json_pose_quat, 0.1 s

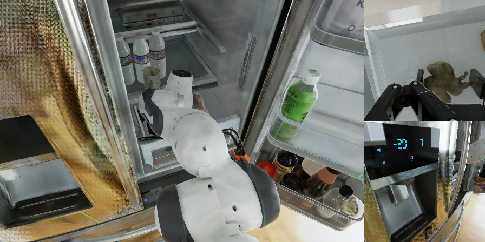R 715 -5 16, -6 21 -98, 99 -10 -8, 65. Camera 132 108 817, 64 -20 -74, -28 -96 1
{"arm": {"position": [0.715, -0.005, 0.016], "rotation": [0.097, -0.741, -0.663, -0.047], "gripper": 0.065}}

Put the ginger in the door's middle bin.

{"arm": {"position": [0.712, -0.006, 0.013], "rotation": [0.099, -0.741, -0.663, -0.042], "gripper": 0.024}}
